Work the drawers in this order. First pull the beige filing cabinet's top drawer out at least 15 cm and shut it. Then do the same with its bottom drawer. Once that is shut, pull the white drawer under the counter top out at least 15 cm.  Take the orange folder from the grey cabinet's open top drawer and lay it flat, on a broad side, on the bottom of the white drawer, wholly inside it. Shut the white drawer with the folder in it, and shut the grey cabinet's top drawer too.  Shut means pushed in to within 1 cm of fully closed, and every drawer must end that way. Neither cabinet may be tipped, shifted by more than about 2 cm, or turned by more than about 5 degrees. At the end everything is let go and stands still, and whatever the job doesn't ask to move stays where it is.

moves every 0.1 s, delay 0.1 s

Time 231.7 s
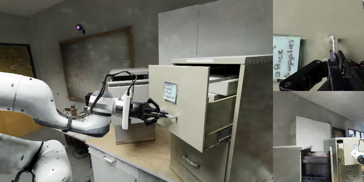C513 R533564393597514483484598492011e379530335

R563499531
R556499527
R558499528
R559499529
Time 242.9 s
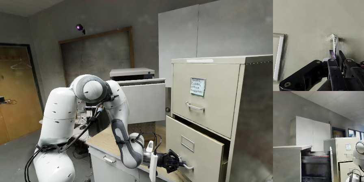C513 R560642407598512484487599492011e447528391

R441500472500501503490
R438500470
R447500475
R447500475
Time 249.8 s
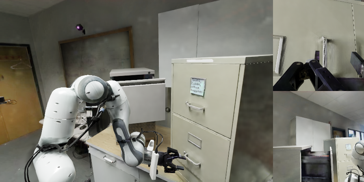C513 R559645410598516485483598491060e447529392

R465504513500499504500
R466505513499500504500
R466506514498500504500
R461510518498499505500
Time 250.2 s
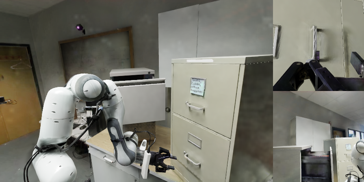C513 R548649415597520488479597491060e443527392

R469506514497499504500
R468506513497499504500
R466506514497500504500
R461509517497500505500
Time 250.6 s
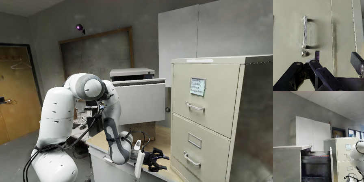C513 R539653421596525490474596490060e441527394

R469505513497500504500
R469506514497499504500
R468507514496499504500
R462510517496499505500
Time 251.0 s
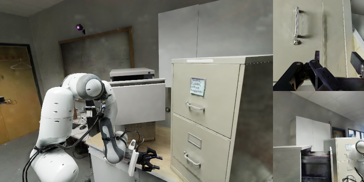C513 R529657426595529492470595488060e439527396

R470506513496500504500
R469508515497500504500
R468510515496500505500
R463514518496500505500
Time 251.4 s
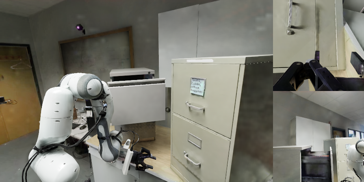C513 R520660431594533493467593486060e437527398

R471511514496500504500
R470514516496500505500
R468516516496500505500
R466518518496500505500
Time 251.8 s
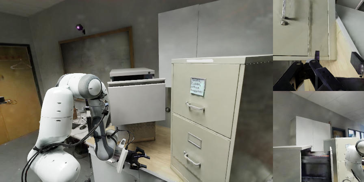C513 R511664435593536494463592484060e434527400

R472515516496500504500
R476514515496501504500
R480512514497501503500
R483511514497501503500
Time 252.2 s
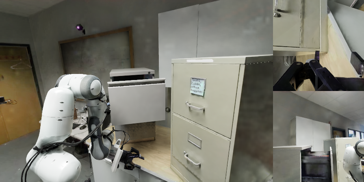C513 R502667439592540495460590482060e433528403

R484510513497501502500
R486509511497502502500
R489508510497502501500
R490507509497501501500
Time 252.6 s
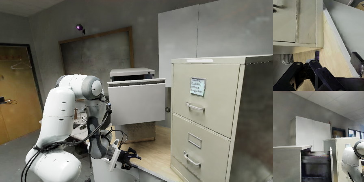C513 R497670442591542495458589482060e432529405

R491506508497501501500
R491506507497501501500
R491506507497502501500
R493504507497502501500
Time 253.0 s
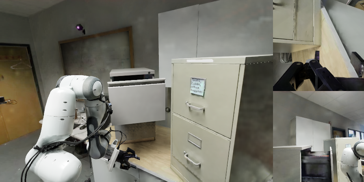C513 R495671444590543495457589481060e432530406

R495503506497502500500
R497502504497501500500
R498502503497501500500
R498502503497501500500
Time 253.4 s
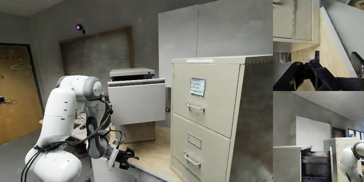C513 R494672444590543495457588481060e431530407

R498502503497501500500
R499502503
R499501502
hold
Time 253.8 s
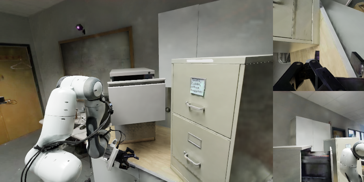C513 R493672445590543494457588480060e431531408

hold
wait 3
R498500505e499501503
R492503520501499498500e497508512
R482508543502496496500e492517527
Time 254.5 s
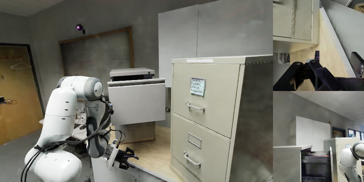C513 R493672445590543493457588479060e431531408

R466517566503494494500e485530544
R448527584503493492500e475545559
R428538592504492491500e463559568
R409548591505492490500e449573571
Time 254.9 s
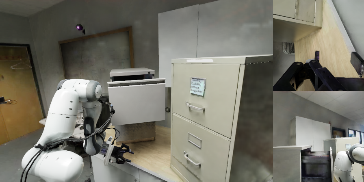C513 R482674464593538500463591479060e425538418

R433541562504495492500e461559553
R424547553505495491500e452567548
R414551543505495491500e443573540
R397555536506495490500e430582533
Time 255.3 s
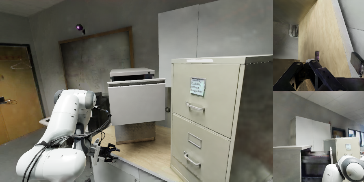C513 R455685484595530509473594478060e410555433

R386558523506495490500e421587523
R390558508506495490500e422587511
R408552497506496490500e432580501
R433543493505497492500e448567496
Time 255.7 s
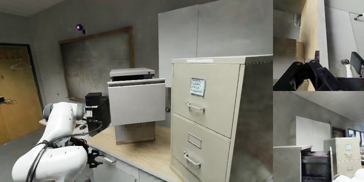C513 R424698488596523516481596478060e391573439

R461531495505499495500e468548495
R485518501505501497500e486529498
R500508506505502499500
R507502508505503500500
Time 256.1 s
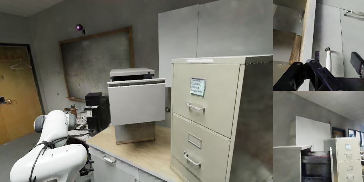C513 R404709484597515520489597478060e376589437

R507500507504502501500
R506499505504501501500
R506500503503501500500
R505500502
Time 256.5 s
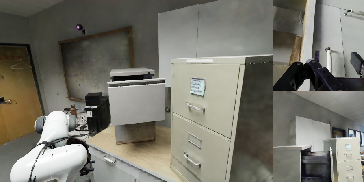C513 R405709485597515519489597480060e376590437

R503500502
R502501501
hold
hold
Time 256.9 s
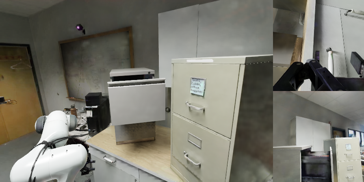C513 R406709486597515518489598482060e377591437

hold
hold
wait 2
R506505514500499500485
R513510526500499500485
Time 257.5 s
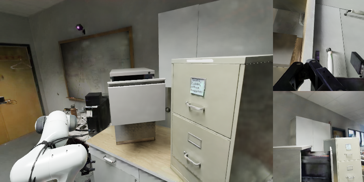C513 R406709485597515518489598482060e377591437

R515512530500499500488
R518517536
R520519540
R517518537497499501500
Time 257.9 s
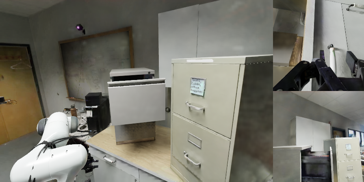C513 R410711492597513518489598485045e378594438

R519518538497499501500
R520518540497498501500
R517516536497498501500
R522515536497498501500
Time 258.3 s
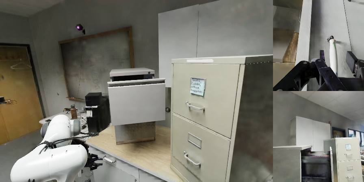C513 R417715503597514518489598485045e382601440

R525514536497498501500
R523512533497498501500
R516509524498498501500
R507507516498498500500
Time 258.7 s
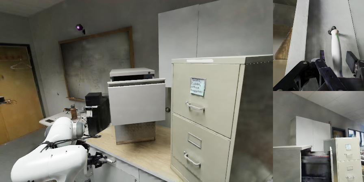C513 R425718512597514517488598485045e385606441

R500505510497497500489
R496504507497497500489
R495503505497497500488
R495502504497497500500
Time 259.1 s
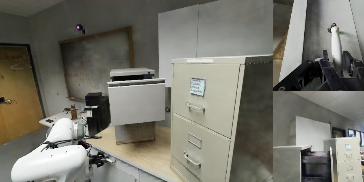C513 R426719513598514517488598485033e386608441

R495502502498498500467
R495502501498498501470
R495501499498498501473
R495501498498498501483
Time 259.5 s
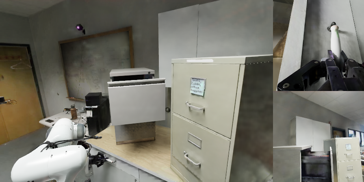C513 R425719514597514518489598484015e386609441

R491499492499498500487
R487499486499498500487
R480499475499498500487
R472499463
R465499453
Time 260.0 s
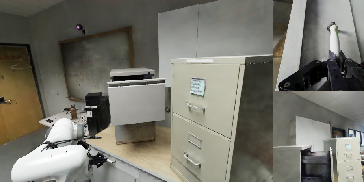C513 R425719512597514518489598484013e385608441

R460499446
R458499442
R466500454498500503490
R466499454498500504490
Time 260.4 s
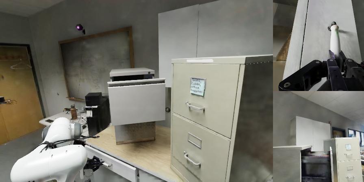C513 R418719502597511519492598484013e381606439

R466499454499500504490
R463499450499501504490
R468499458499501504490
R466499455499501504490
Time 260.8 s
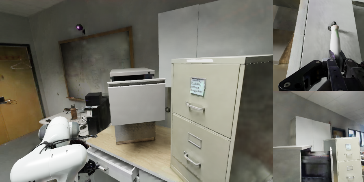C513 R411719492597511520492598483013e378603438

R465499453499500504490
R463499450499500504490
R468499458499500504490
R467499456499500504490
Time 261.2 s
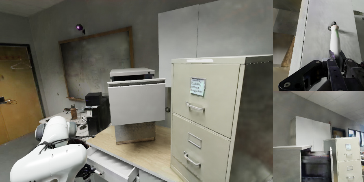C513 R405719482597511519492598483013e374602436

R466499455499500504490
R464499451499501504490
R469499459499501504490
R468499457499501504490
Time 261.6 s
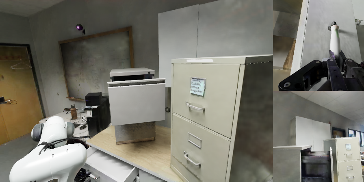C513 R399719472597511519492598483013e371601434

R467499456499500504490
R465499453499500504490
R469499460499500504490
R470498461499500504490
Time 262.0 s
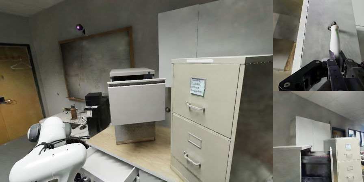C513 R392720462597512520492598483013e368601432

R473498465499501503490
R475498468499501503490
R477498471499501503490
R479498474
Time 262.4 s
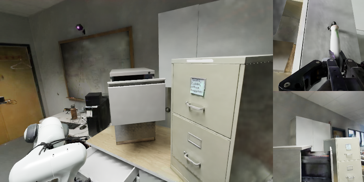C513 R387720455597512519491598483013e365601430

R481498477
R482498479
R483498481
R484498482
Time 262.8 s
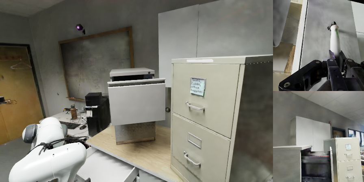C513 R385720451597513519490598482013e363601429

R488498487
R489498490
R489498490
R489498490
R489498490
R489498490
R489498490
R489498490
R489498490
R489498490
R489498490
R489498490
R489498490
R489498490
R489498490
R494499494500501502532
R498500499500501502532
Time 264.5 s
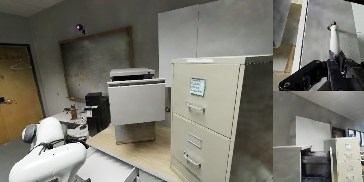C513 R385720451597513519490598482013e363601429

R487500499500501502531
R477500500500501502522
R463500499500500502513
R454499498
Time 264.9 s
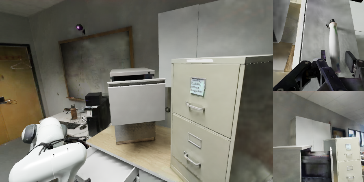C513 R381720451597515520488598483043e362601429

R455498497
R455483500498502498500
R456469504498502497500
R464448507498503498500
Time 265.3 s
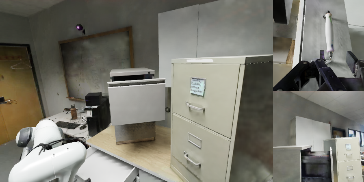C513 R368718453596516522487598484045e358603425

R473432508498503499500
R497424511499505503500
R518421513501506507500
R536421513502507510500
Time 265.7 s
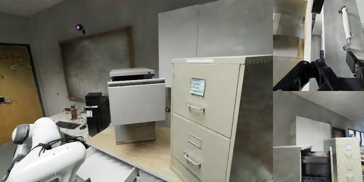C513 R359703457597516520487598486045e357595424

R536441506501505508500
R540443503502505510500
R539441501503504511467
R540434501504504513467
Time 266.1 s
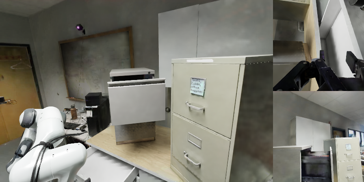C513 R367686464596523514479597489043e368575428

R541426503505504515470
R543422503505504516481
R543420502505503516490
R543420501504502516500
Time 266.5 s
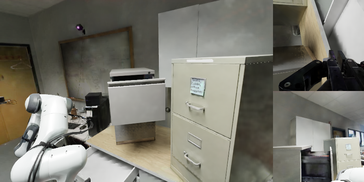C513 R376668470593535510466594495012e381554425

R542421500503501516500
R540422499503501516500
R539422498503500516500
R538422497503500517500
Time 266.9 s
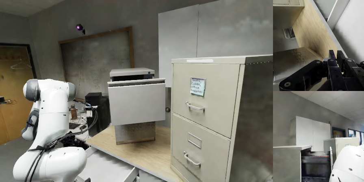C513 R386646475587549508451587501011e395533411

R537423496503499517500
R536423495503498517500
R536424495504497518500
R536425494504497518500
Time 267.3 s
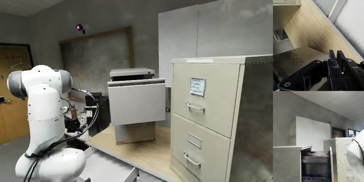C513 R395624479577563508436577504011e402520387

R536426494504496518500
R535428494504496519500
R534431494504495520500
R533433495504495520500
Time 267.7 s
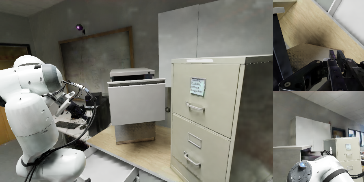C513 R405600481564576512423564505011e405517365

R533434496504494521500
R531434498504493521500
R531434499504493522500
R531435500504493522500
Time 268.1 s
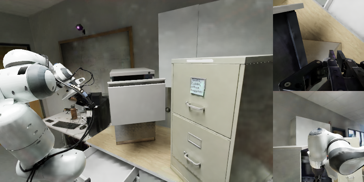C513 R417580481546587517412546504011e408517351

R532436500504492522500
R533437499504492521500
R534439499504492521500
R534440499504492521500
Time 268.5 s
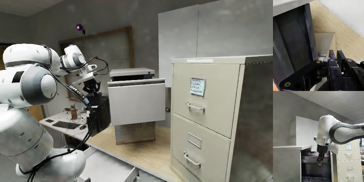C513 R429559482526593524403526501011e412518346

R536441499504492522500
R538441501504492521500
R542443504504492521500
R544444507504492520500
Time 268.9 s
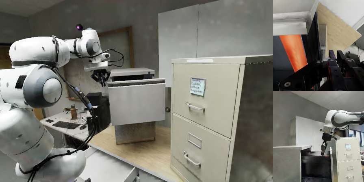C513 R443541480504595531400505497011e417518348

R546446509504492520500
R548446510505493519500
R533461511503494512500
R517477512501495505500
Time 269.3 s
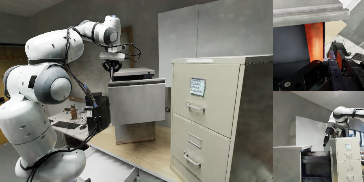C513 R458526479482591536402483492011e422517358

R501489512499496501500
R494495509499496501500
R495497505500497501500
R496497502
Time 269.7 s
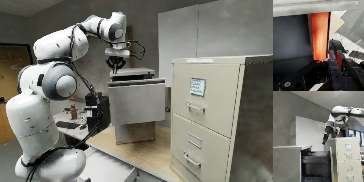C513 R461522482479591536402481490011e423517366

R498498500
R498499499
hold
hold
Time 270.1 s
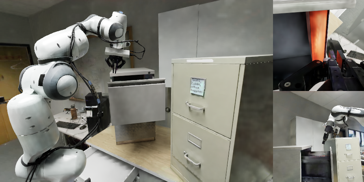C513 R461521482478591536403481488011e423517367

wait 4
R500506514498500501500
R501512528496499502500
R502516538494498503500
R504522544493498502500
